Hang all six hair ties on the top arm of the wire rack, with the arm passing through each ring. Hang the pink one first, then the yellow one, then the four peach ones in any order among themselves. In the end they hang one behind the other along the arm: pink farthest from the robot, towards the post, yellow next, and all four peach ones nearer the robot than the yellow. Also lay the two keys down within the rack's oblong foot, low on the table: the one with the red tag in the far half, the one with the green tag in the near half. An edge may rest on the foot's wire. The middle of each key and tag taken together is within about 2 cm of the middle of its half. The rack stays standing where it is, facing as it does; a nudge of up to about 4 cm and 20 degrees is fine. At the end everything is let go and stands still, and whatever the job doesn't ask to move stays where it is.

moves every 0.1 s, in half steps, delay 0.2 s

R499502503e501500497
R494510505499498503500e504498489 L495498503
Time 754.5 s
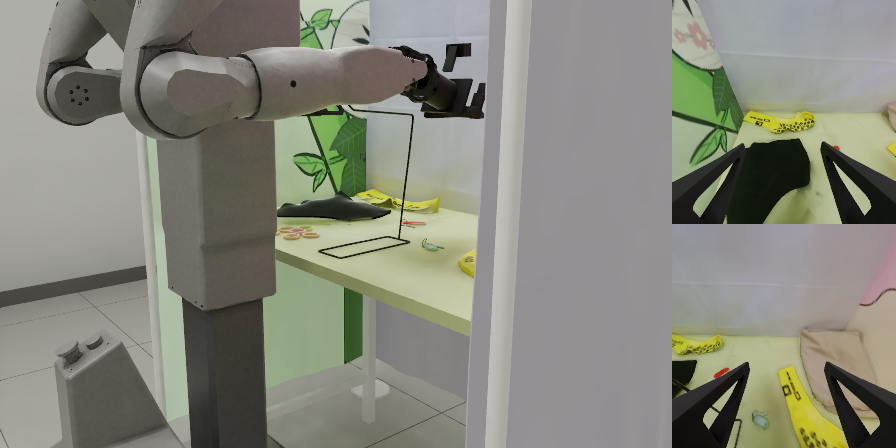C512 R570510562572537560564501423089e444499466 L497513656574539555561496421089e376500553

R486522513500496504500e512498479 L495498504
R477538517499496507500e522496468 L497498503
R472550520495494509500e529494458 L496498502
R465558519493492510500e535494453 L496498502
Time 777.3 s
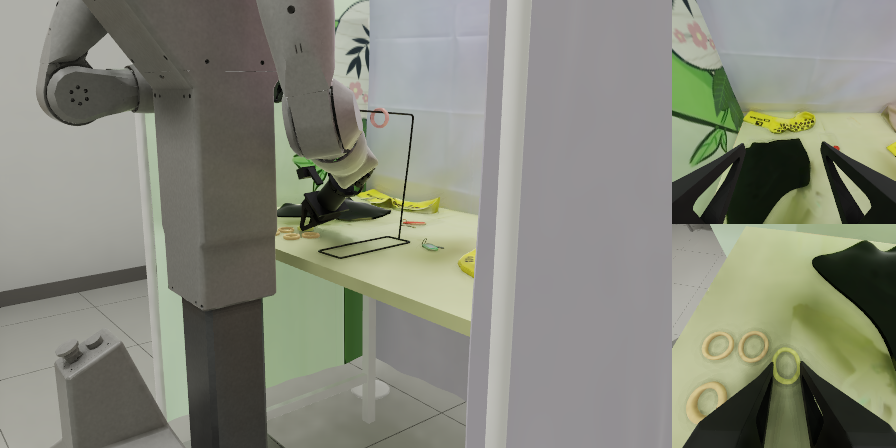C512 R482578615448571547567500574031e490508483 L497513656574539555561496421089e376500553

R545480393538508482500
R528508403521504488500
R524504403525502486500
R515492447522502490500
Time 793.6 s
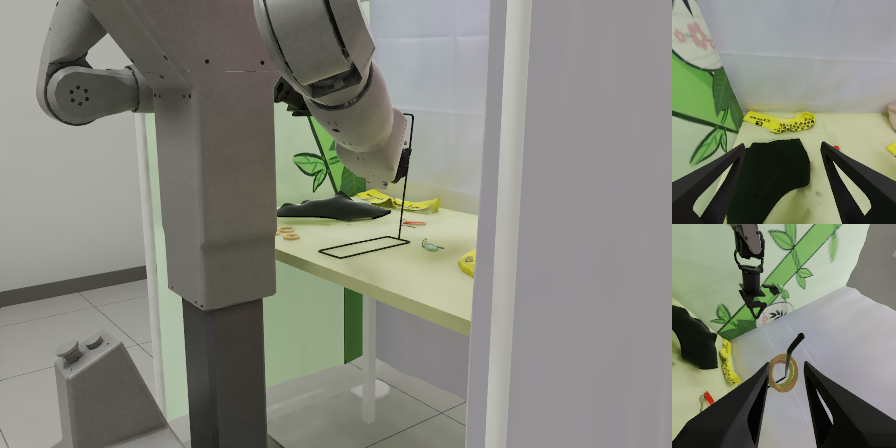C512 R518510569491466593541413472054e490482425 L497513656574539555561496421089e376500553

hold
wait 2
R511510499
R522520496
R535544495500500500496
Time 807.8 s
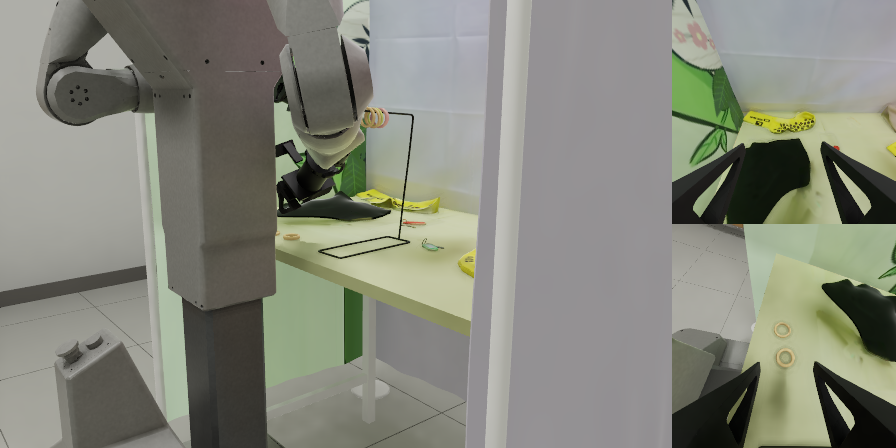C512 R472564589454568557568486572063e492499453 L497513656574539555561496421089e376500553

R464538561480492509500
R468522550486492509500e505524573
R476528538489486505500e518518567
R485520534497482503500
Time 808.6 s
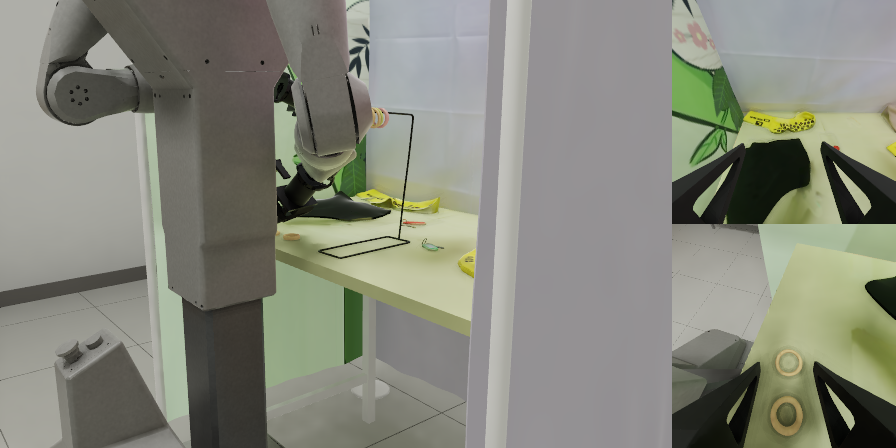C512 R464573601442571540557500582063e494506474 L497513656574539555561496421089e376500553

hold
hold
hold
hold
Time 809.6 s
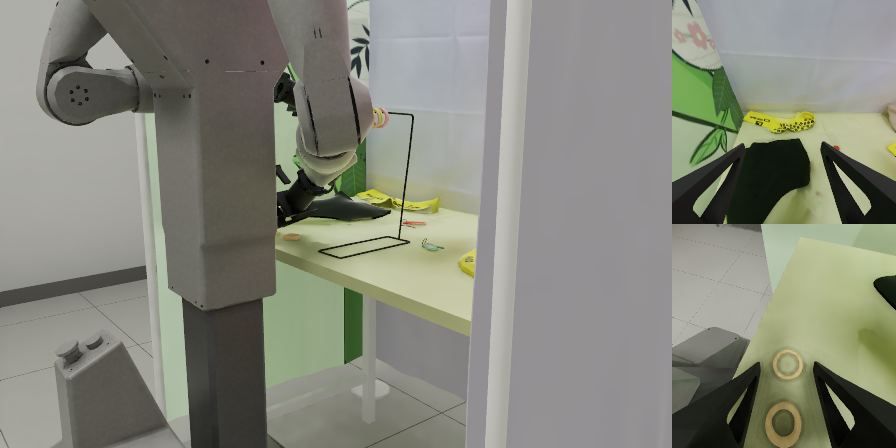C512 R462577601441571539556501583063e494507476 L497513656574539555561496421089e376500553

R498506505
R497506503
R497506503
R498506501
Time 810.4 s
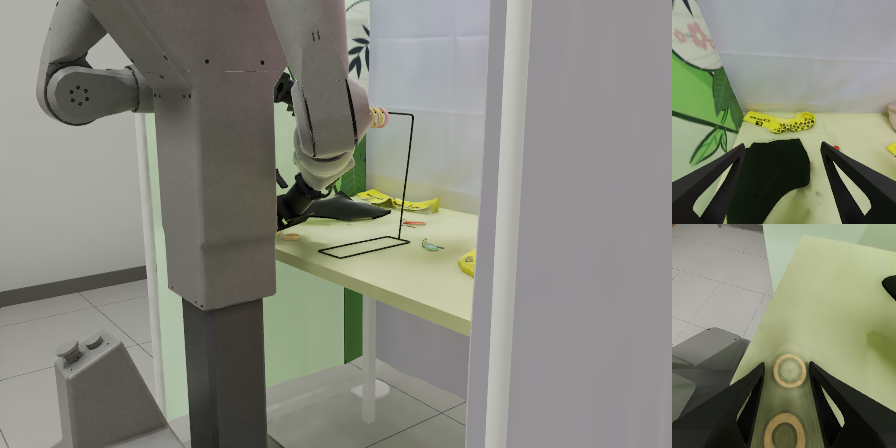C512 R460579601440570538554501584031e493507478 L497513656574539555561496421089e376500553

R507504506
R503504503
R503504503
R503504503
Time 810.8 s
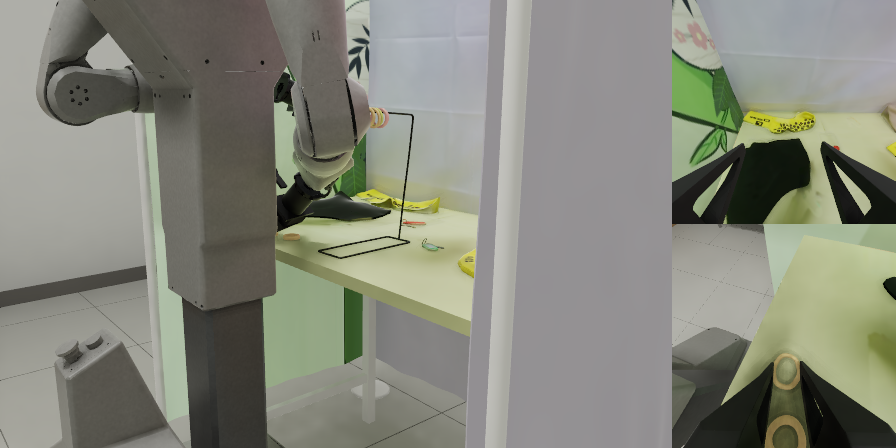C512 R461579602440570538555501584030e494507477 L497513656574539555561496421089e376500553

R511490499
R517476494
R538452467513506494500
R558434444524510489500
R566444419531514486500
R538472425520508491500
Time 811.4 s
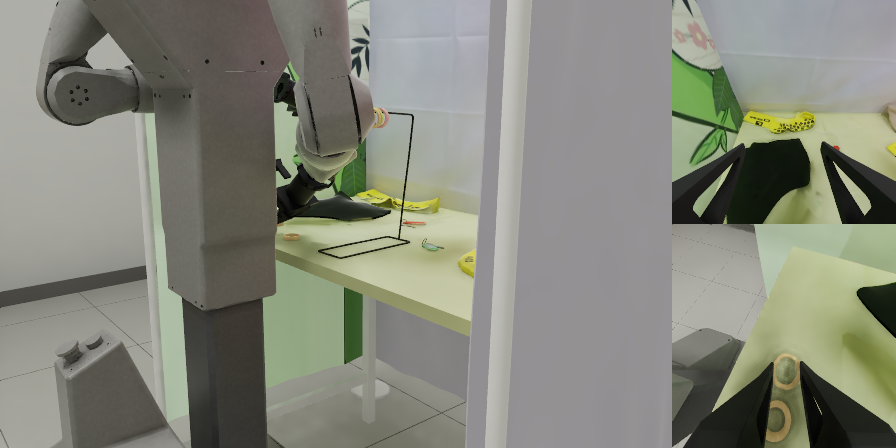C512 R469568602447568550560488579030e495504470 L497513656574539555561496421089e376500553

R534474425522508490500
R522472452520506491500
R538454445530510488500
R531474448518508492500
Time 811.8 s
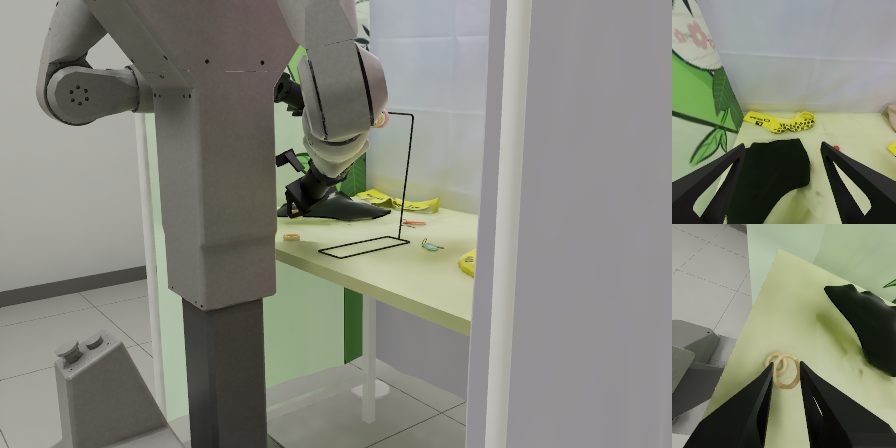C512 R478561591457562566563468570030e498497450 L497513656574539555561496421089e376500553

R544466429525512488500
R525478449518508492500
R534460436528510489500
R552446423538514482500
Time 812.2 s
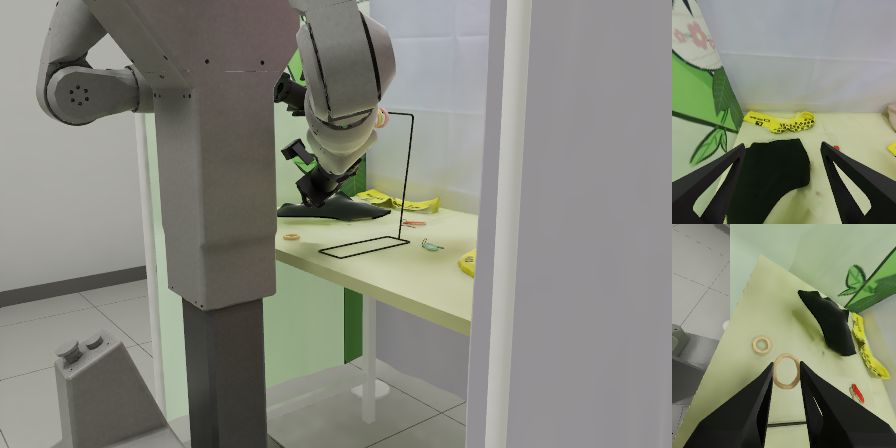C512 R488554582469551580566450557030e499488436 L497513656574539555561496421089e376500553

R561430408548518480500
R551440397544514480500
R532436408542512481500e515424432
R526426418544510482500
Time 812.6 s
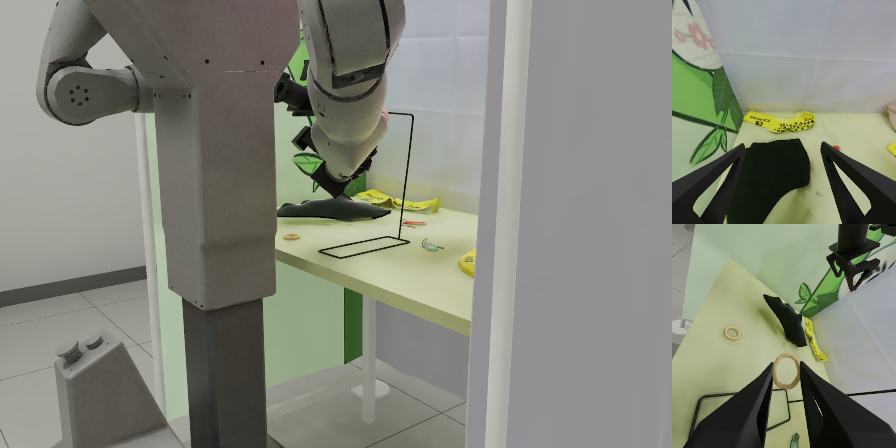C512 R503538567488520597560423523030e501474421 L497513656574539555561496421089e376500553

R505410429546506481500
R491404438545504479500
R462392451546500481500
R448386460546496481500
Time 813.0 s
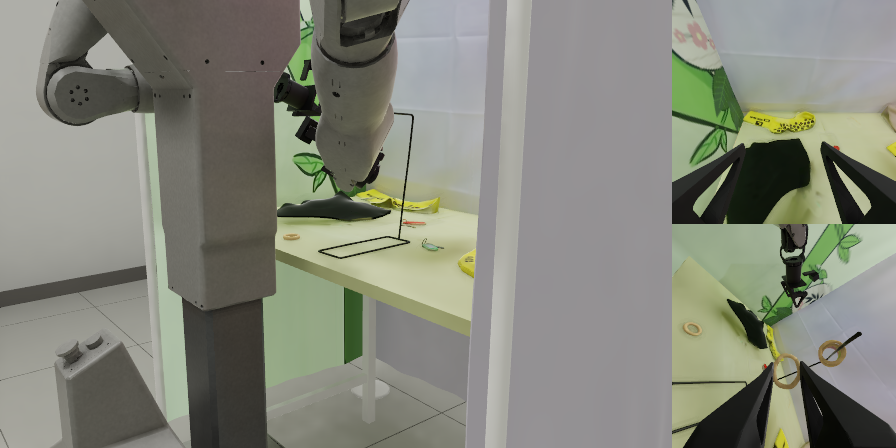C512 R506521555495490599548413494030e502465413 L497513656574539555561496421089e376500553

R470424487531496486500
R501466513515498493500e476516505
R522492523e472526511
R516498521
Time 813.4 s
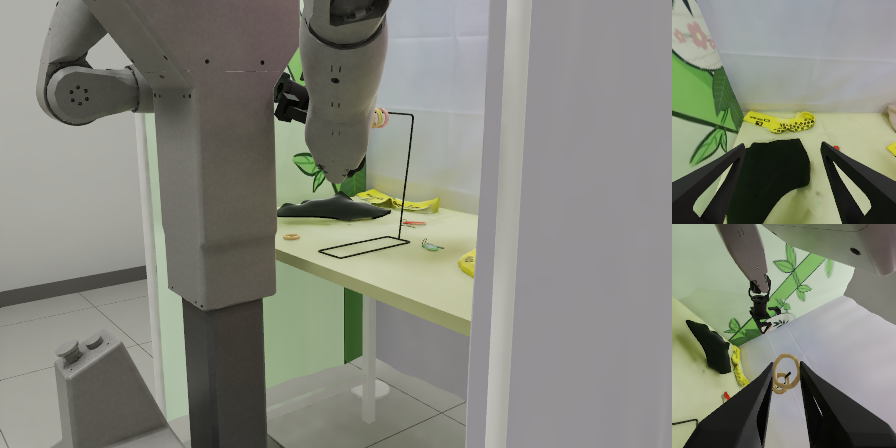C512 R500505551490467594540412474030e500462410 L497513656574539555561496421089e376500553

R498504510
R497504503
R498504501
hold
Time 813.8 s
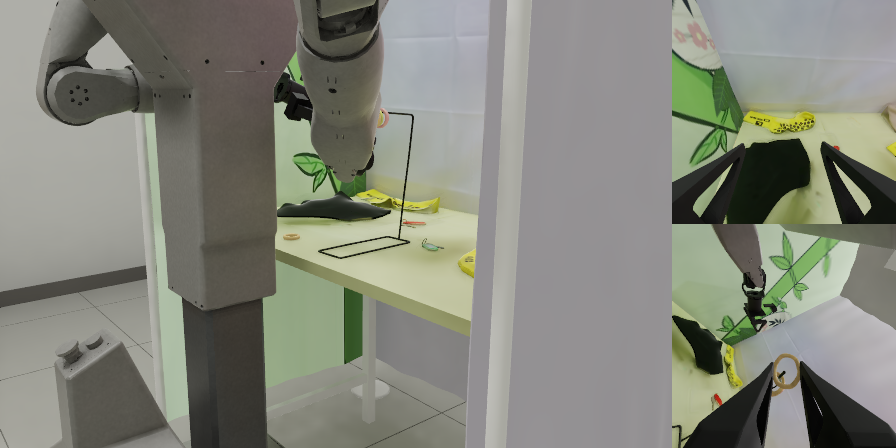C512 R502504554491465593540413472030e497465412 L497513656574539555561496421089e376500553

hold
hold
R503502505
R505504511
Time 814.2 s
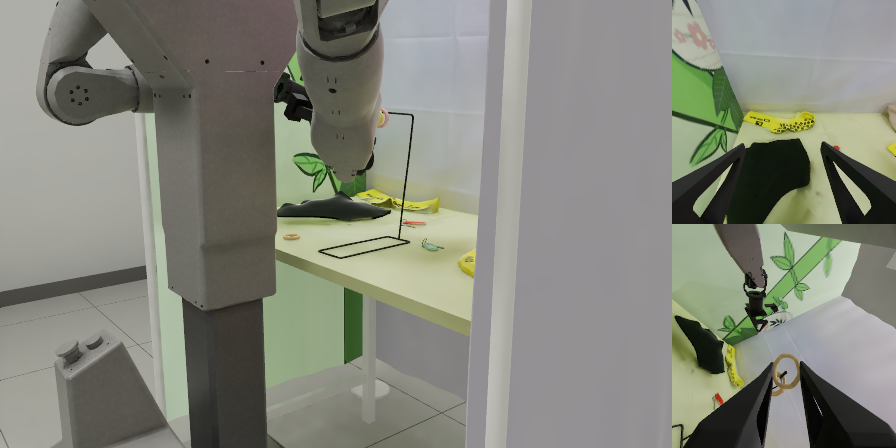C512 R502504554490466594540412472030e497465412 L497513656574539555561496421089e376500553

R516504519
R523504527e475530518
R529506533e472538524
R530508532
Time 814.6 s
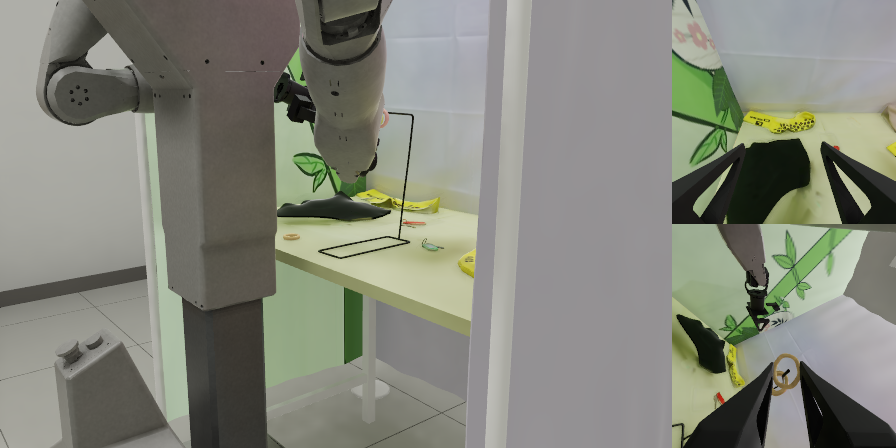C512 R504506557489468594540412474030e497468414 L497513656574539555561496421089e376500553

R529516533
R537516533
R530510528e487532528
R521502521e479526521
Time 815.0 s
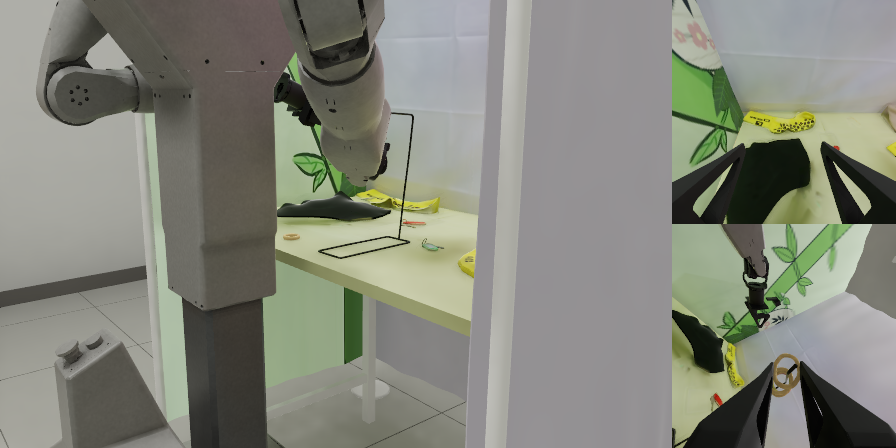C512 R511509563489467594540412474030e493475419 L497513656574539555561496421089e376500553

R508498512
R497502503
hold
hold
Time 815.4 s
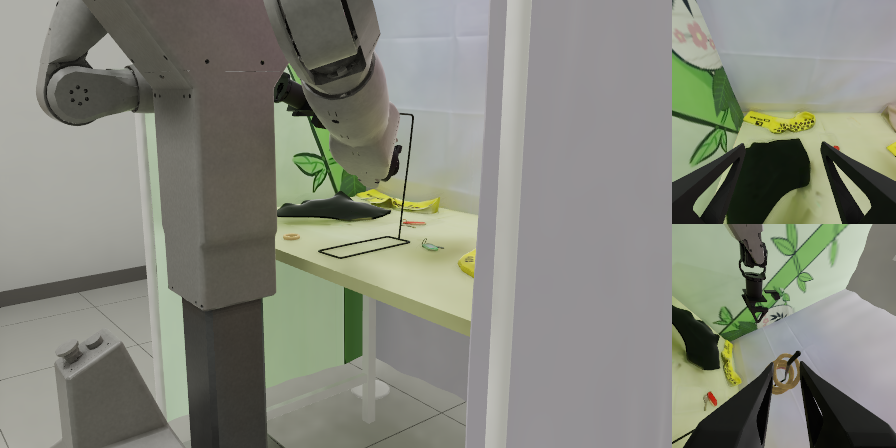C512 R513509566491466594540413472030e492478421 L497513656574539555561496421089e376500553

hold
R500500500500500500526
R500500500500500500526
R500500500500500500516
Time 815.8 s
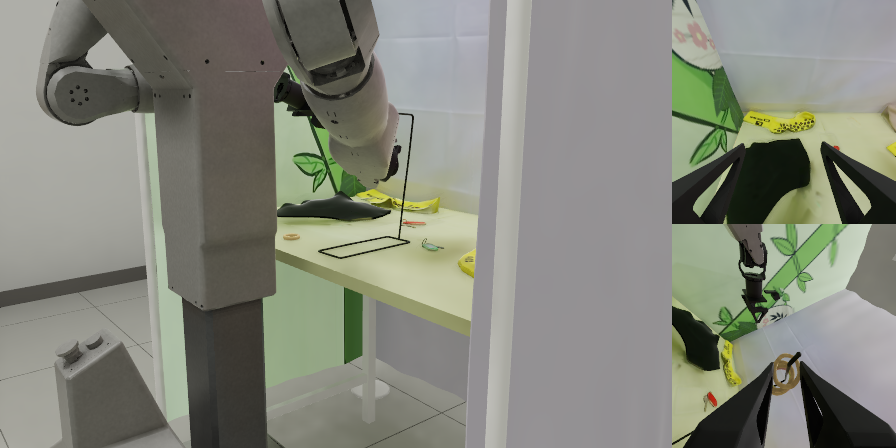C512 R513509566491466594540413472040e492478422 L497513656574539555561496421089e376500553

hold
hold
hold
hold
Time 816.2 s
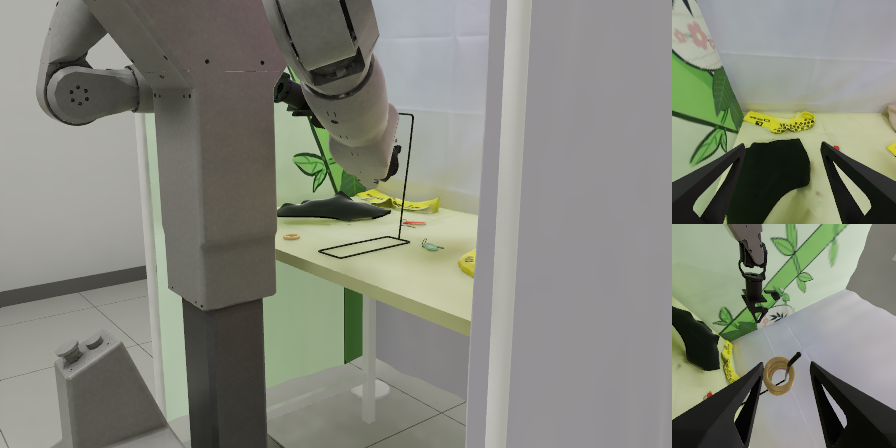C512 R513509566491466594540413472055e492478422 L497513656574539555561496421089e376500553

R510508498
R518518496
R536540488498502501509
R550552484496504502509
R527572468481510511506
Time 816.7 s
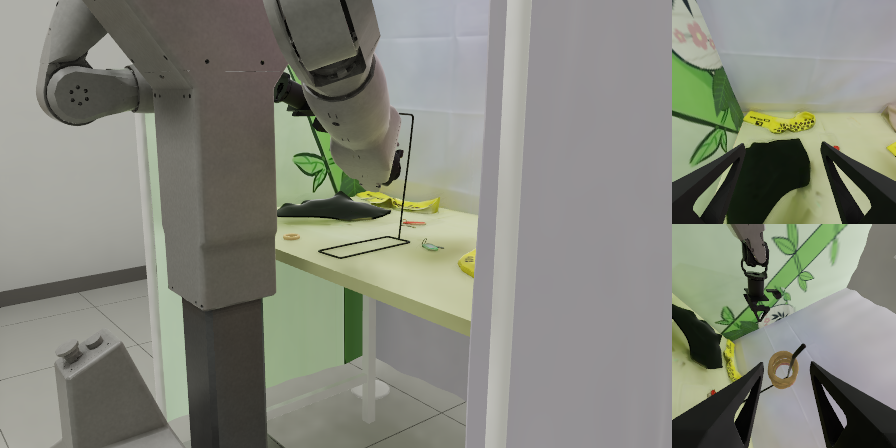C512 R517514564491467594541413474060e492477421 L497513656574539555561496421089e376500553

R499580454468516521500
R461580467458512528500e459470464
R438584489453504531500e462478476
R440566519457500531500
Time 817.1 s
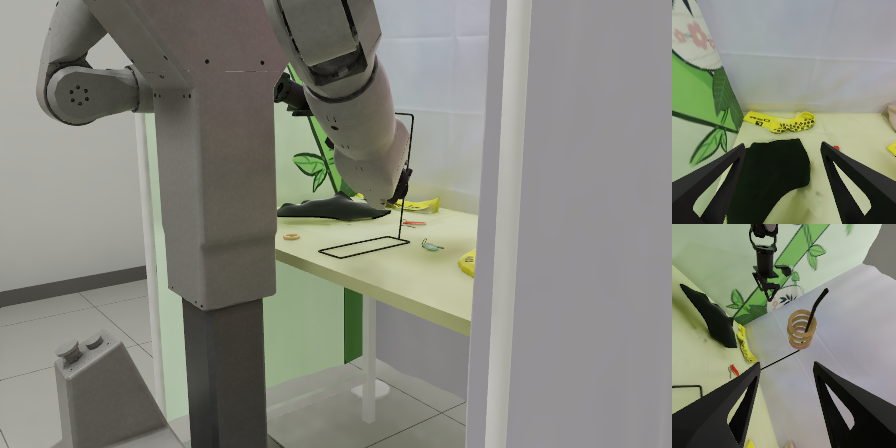C512 R518528558501486599549414488063e491476420 L497513656574539555561496421089e376500553

R447556538459498530500
R447554547459496530500
R446554554459494530500
R444552561459492530500
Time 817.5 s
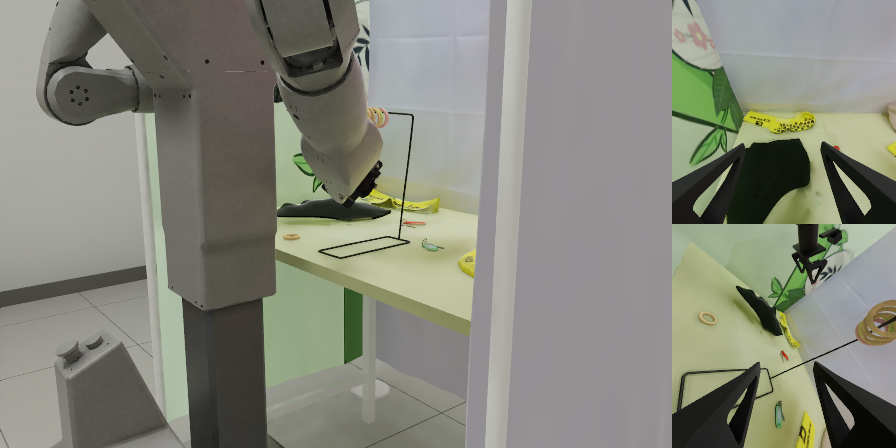C512 R506543562498520598567428516063e486476419 L497513656574539555561496421089e376500553

R447550566459492530500
R450546569461492529500
R448546573459492530500
R448550573459492530500
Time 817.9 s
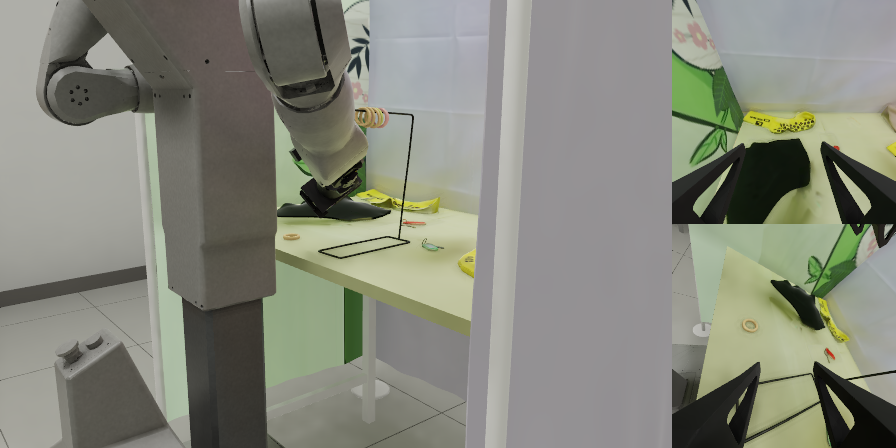C512 R491557574482551584579457543063e485486430 L497513656574539555561496421089e376500553

R449552574459492530500
R451550571460492527500
R453546570463490526500
R471534555479486516500
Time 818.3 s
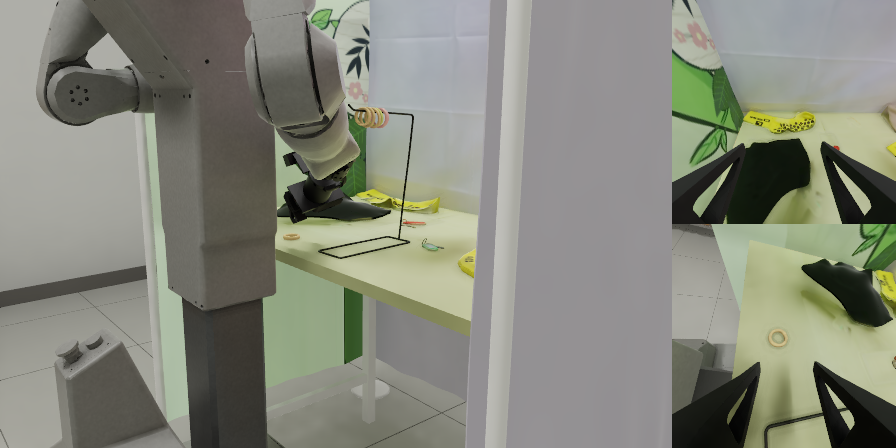C512 R479569584464569563582490557063e484497447 L497513656574539555561496421089e376500553

R487524539490484507500
R501516517496486502500
R506510508497490499500e528504518
R503506503
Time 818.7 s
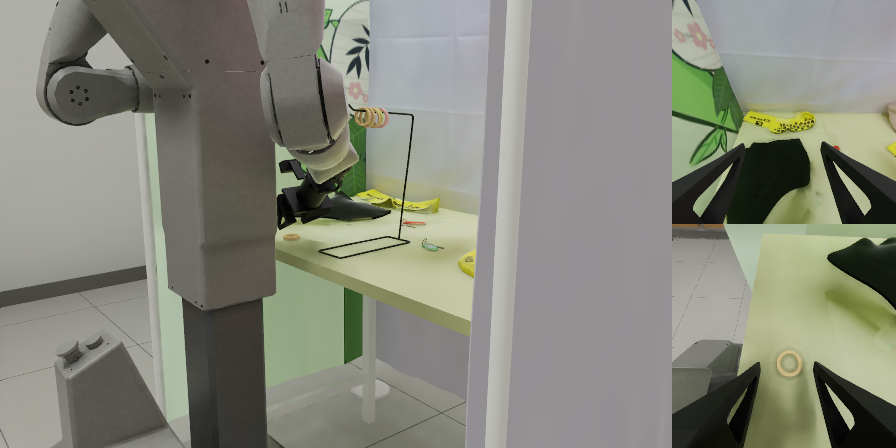C512 R475573591455571554577500564063e486502458 L497513656574539555561496421089e376500553

hold
hold
hold
hold
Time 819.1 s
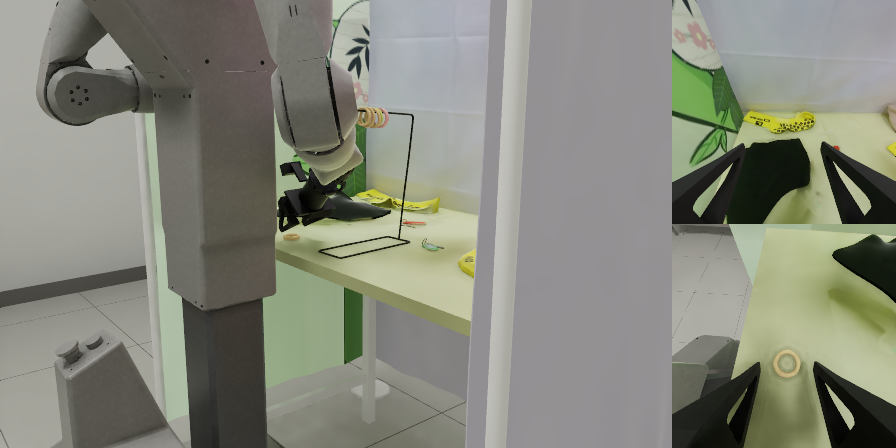C512 R475574591454571553575500566063e489503460 L497513656574539555561496421089e376500553

R499510503
R498520505
R497524508
R494518511
R494508511
R495504509
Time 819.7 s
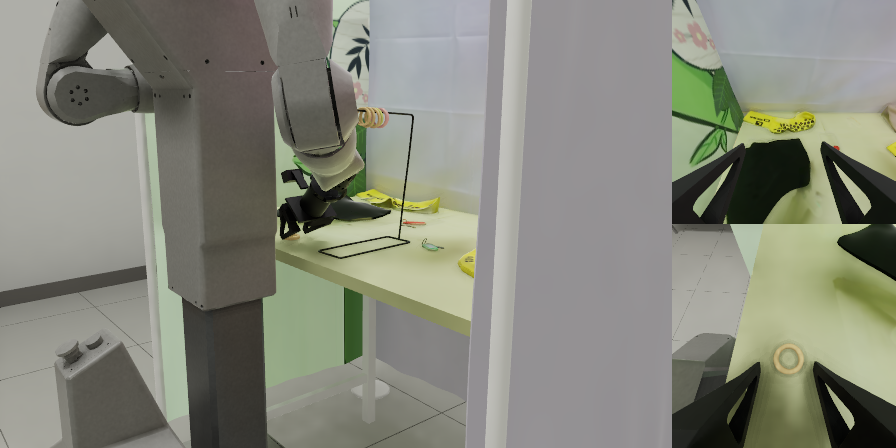C512 R475578591454572551575501566063e489503461 L497513656574539555561496421089e376500553

R499504507
R499506507
R498506505
R498506505
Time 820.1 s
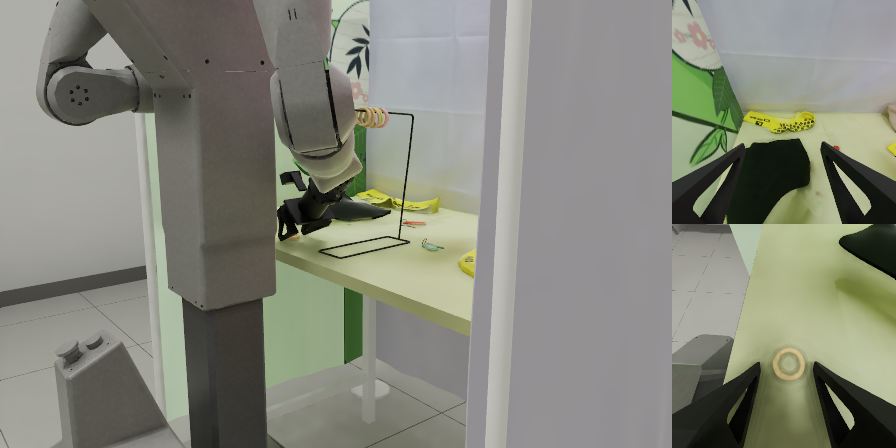C512 R475579591453572552575501566063e488503462 L497513656574539555561496421089e376500553

R498506505502502499468
R501506506502502499468
R503504507503502497479
R505504506
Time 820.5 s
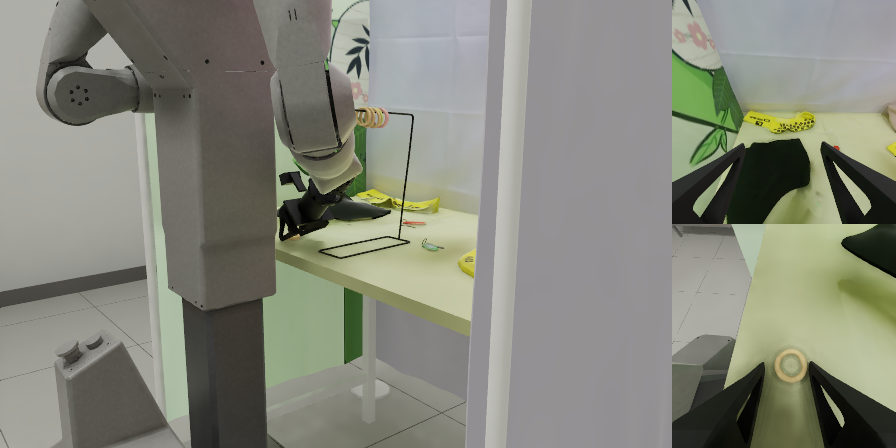C512 R473579591452571552574502567033e488503462 L497513656574539555561496421089e376500553

R508504507
R507504506
R508504507
R512492501
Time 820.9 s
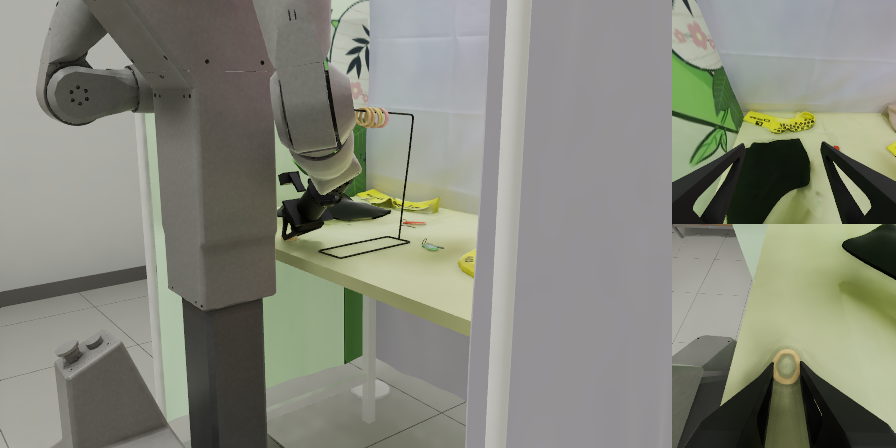C512 R473579591452571552574501567030e488503461 L497513656574539555561496421089e376500553

R517480494
R526452475513502494500
R536428459523502492500
R539422436536502483500
R535424429545502479500
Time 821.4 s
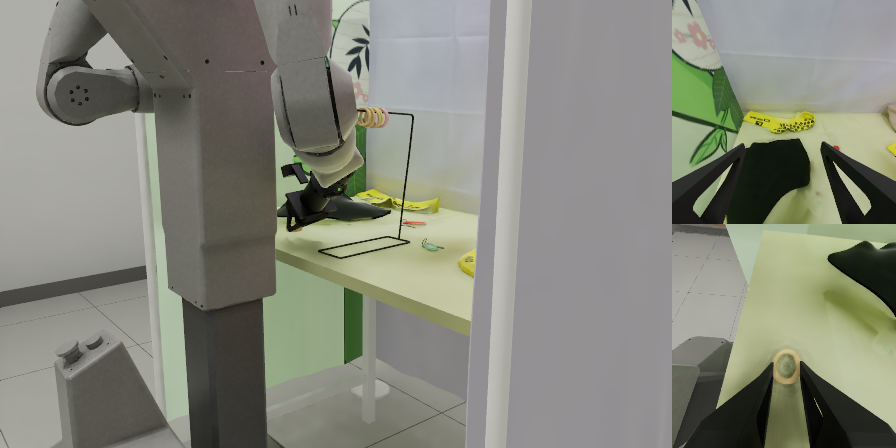C512 R480567590459566563576486564030e490499452 L497513656574539555561496421089e376500553

R530424422549502477500
R531424424547502478500
R533424428547502478500
R533422429550500479500
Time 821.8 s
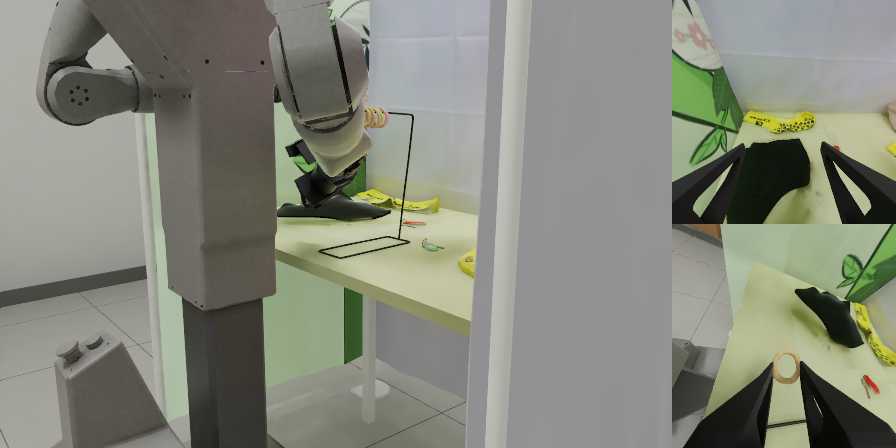C512 R489551578471544585573452550030e492487433 L497513656574539555561496421089e376500553

R532422430549500477500
R530424431547502478500
R527422435547504478500
R523422436547504478500
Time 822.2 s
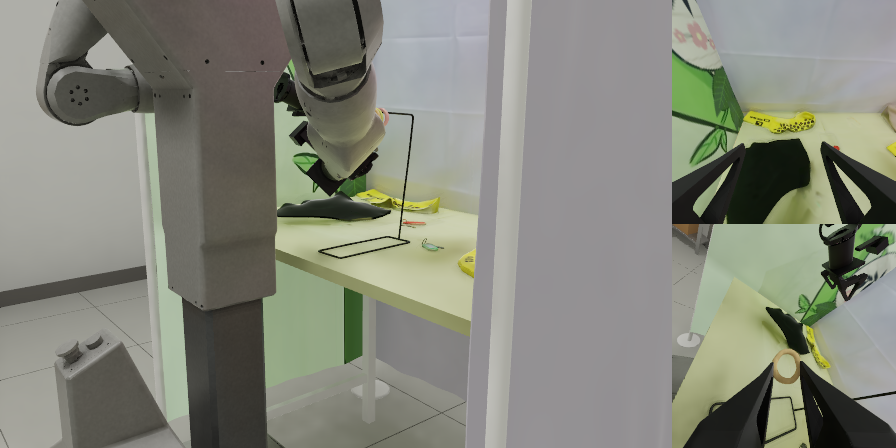C512 R497536568478518596564429528030e494476421 L497513656574539555561496421089e376500553

R515420438547504478500e504456465
R512420440547506478500e504462470
R491416447545514477500
R474412453542520481500
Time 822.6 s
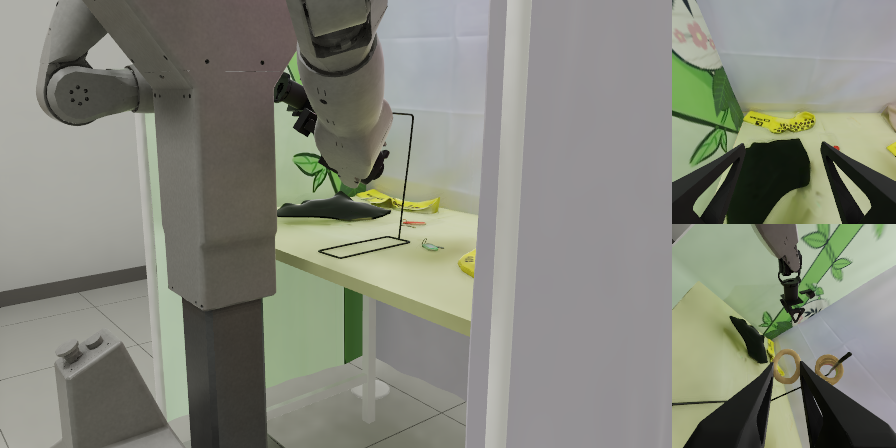C512 R502518557483484597551414495030e493468413 L497513656574539555561496421089e376500553

R475442483526514490500
R490478511510506498500
R515494524
R524496520
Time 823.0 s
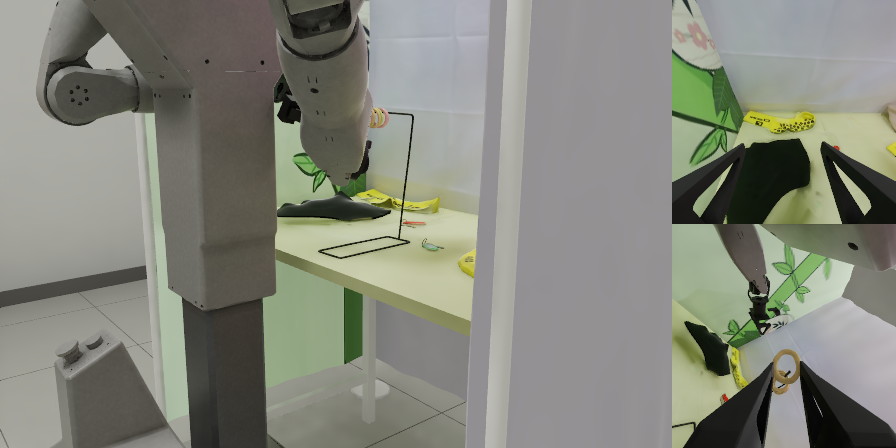C512 R499505552489466593542413473030e490465411 L497513656574539555561496421089e376500553

R514502511
R504504505e491506504
Re490504502
hold
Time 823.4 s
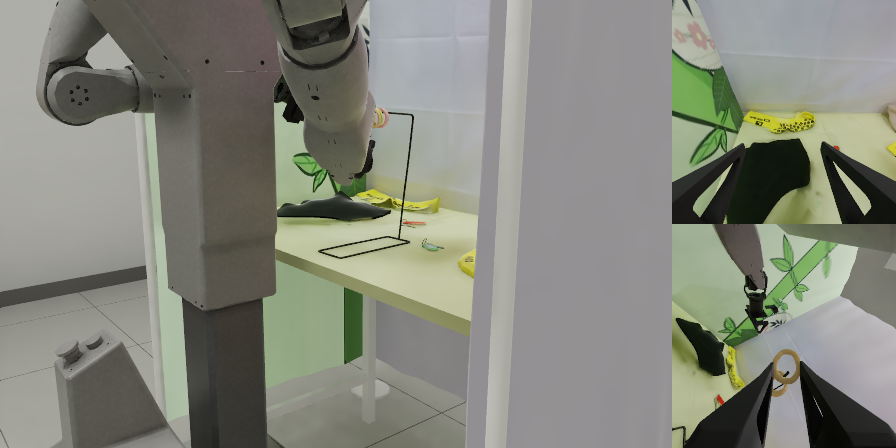C512 R501505554489465593541413472030e489467412 L497513656574539555561496421089e376500553

hold
hold
hold
hold
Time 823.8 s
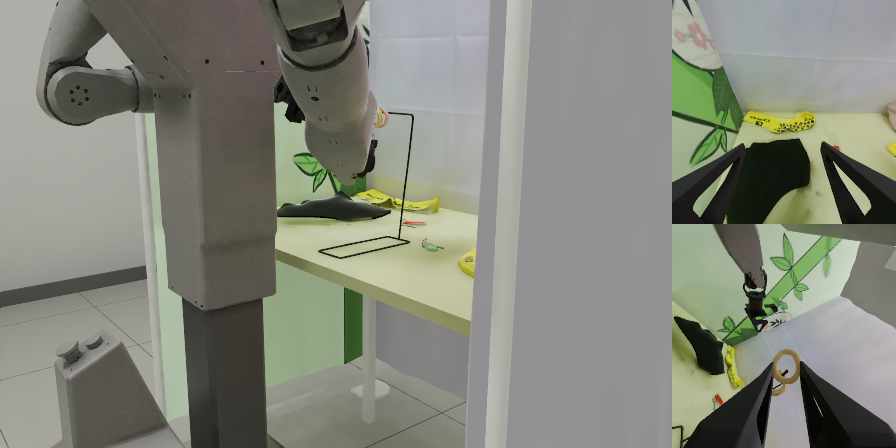C512 R502505554490466593540413472030e488468412 L497513656574539555561496421089e376500553

hold
R506500504
R513500505
R523502516
R530502526
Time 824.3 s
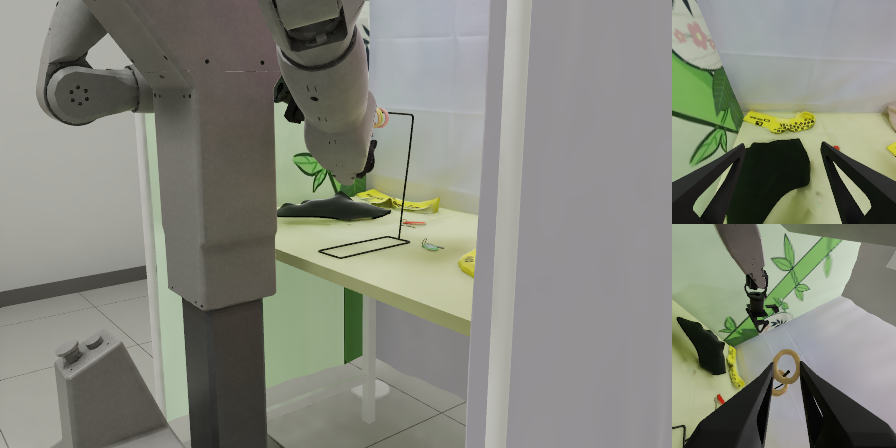C512 R502505554489466593541413473030e488469413 L497513656574539555561496421089e376500553

R535504532e488534527
R533506533e486538531
R531512530
R530514528
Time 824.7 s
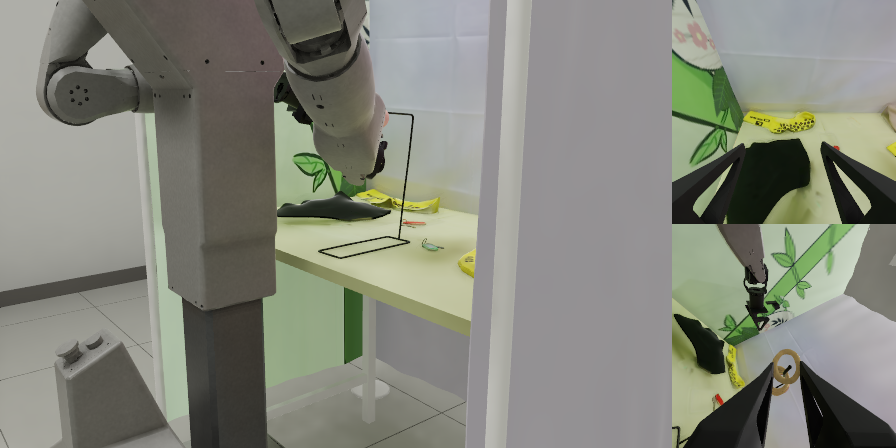C512 R508507559490466594541413473030e488473416 L497513656574539555561496421089e376500553

R521510517
R512502508
hold
hold
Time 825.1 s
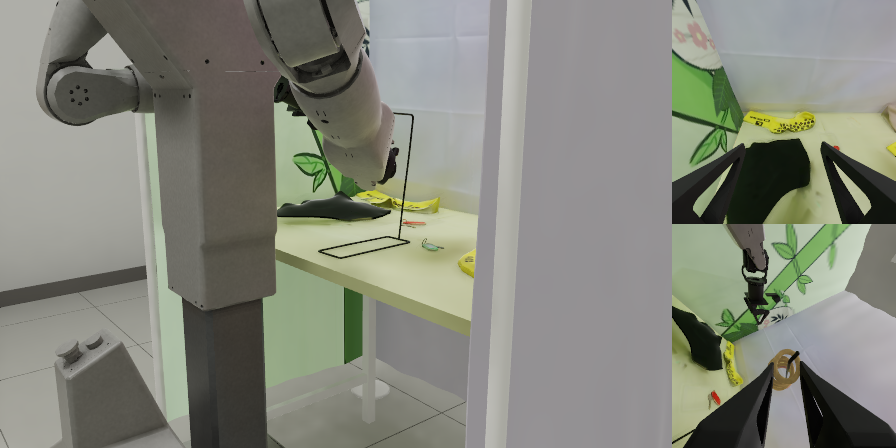C512 R512509563490466594540412473030e488477420 L497513656574539555561496421089e376500553

hold
R500498500501500502526
R501498502500500500526
R500500500500500500516
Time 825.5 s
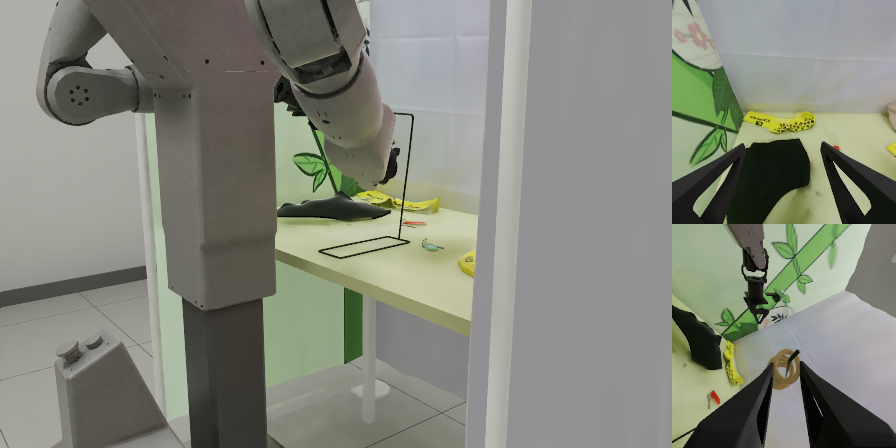C512 R512509563490466594540413473047e488477420 L497513656574539555561496421089e376500553

hold
hold
hold
hold
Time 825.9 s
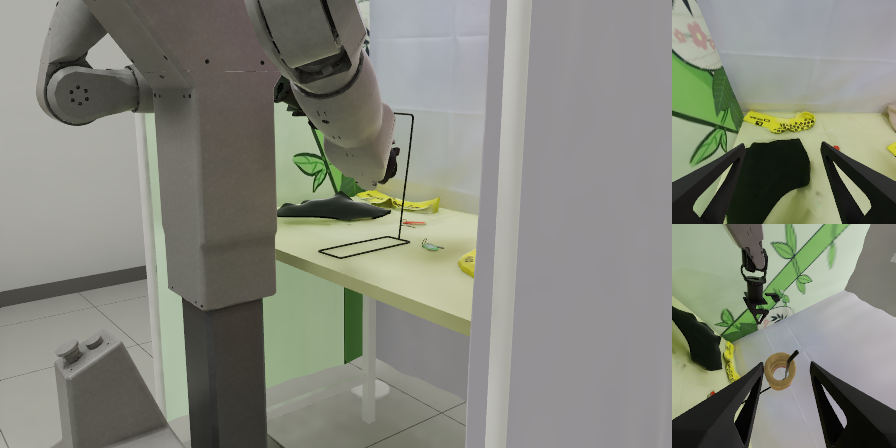C512 R512509563490466593541413473055e488477421 L497513656574539555561496421089e376500553

R511510499
R522520496
R543540493497502503491
R559552495494504507491
R560560501481508520494
R553560509469510532500
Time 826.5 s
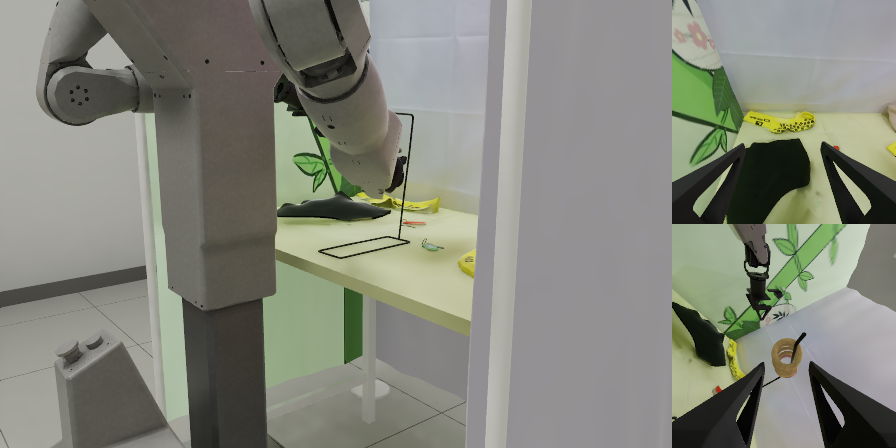C512 R518516561492468594543414474046e489478421 L497513656574539555561496421089e376500553

R542554509465512538500
R541556508464512541500e533482489
R540558506462512542500e540482490
R539558508461510540500
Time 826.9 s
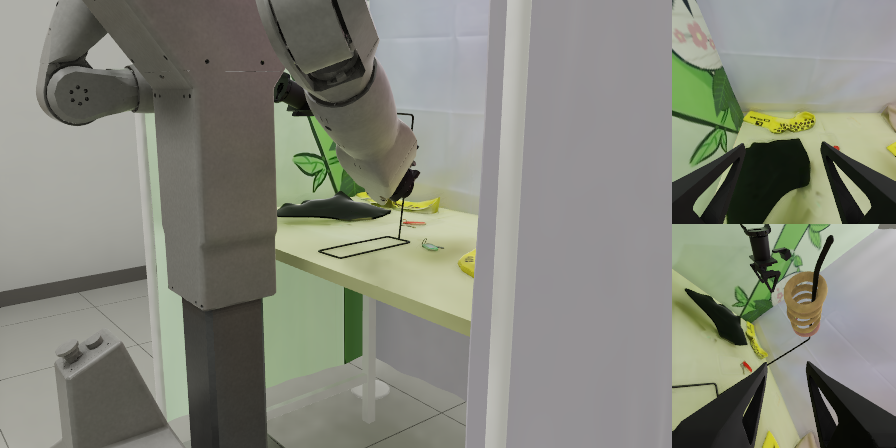C512 R528529563507491599564424489046e493478422 L497513656574539555561496421089e376500553

R550550512463512539500
R548550513463512539500
R545552512463512539500
R545552512461512540500
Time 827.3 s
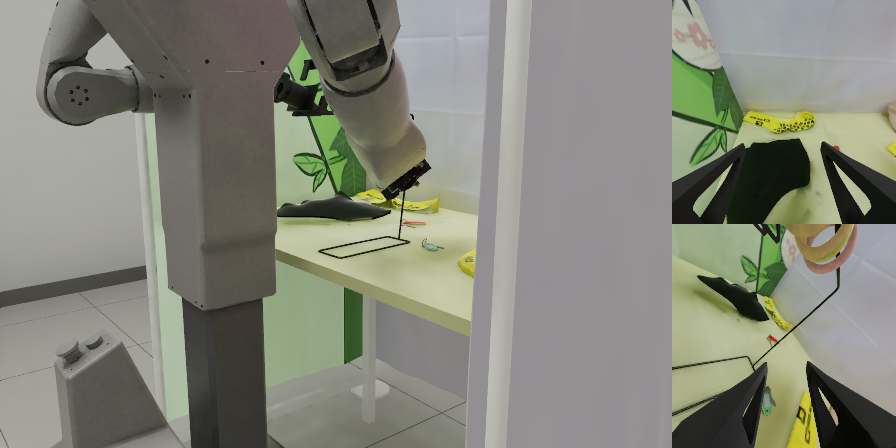C512 R535542565512523597584446502046e499477422 L497513656574539555561496421089e376500553

R546552514461512540500
R547550516463512539500
R548550518465514538500
R548554518465514538500
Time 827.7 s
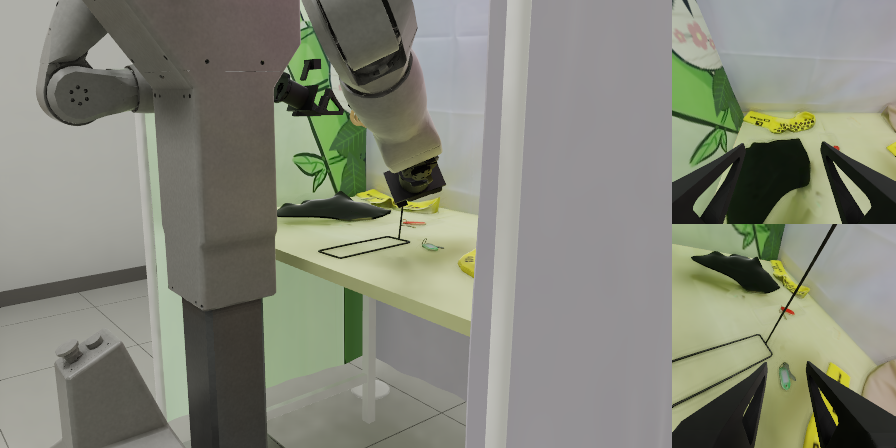C512 R542554566508553585597475507046e504480427 L497513656574539555561496421089e376500553

R538550515474510530500
R531546514481508522500
R518546509490504511500
R505546506
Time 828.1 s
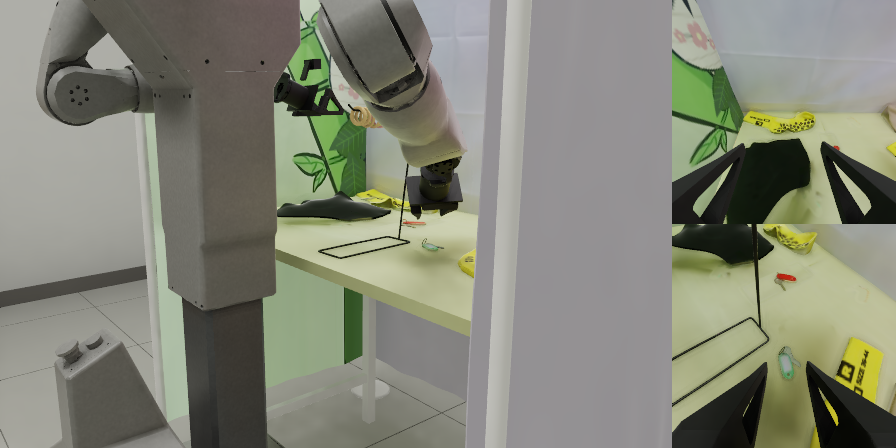C512 R550564568501569572600497502046e508486436 L497513656574539555561496421089e376500553

R499532503
R499520503
R503508501
R503502503
